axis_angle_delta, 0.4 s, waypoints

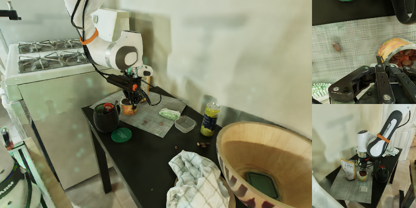R 521 143 52, -1 0 -100, -14 99 0, 5. Camera 102 -418 505, 61 59 -53, 72 -70 4

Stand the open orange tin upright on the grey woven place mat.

position: 0.0 -0.3 0.0; rotation: -0.95 0.20 -0.23 0.2; gripper: 0.0
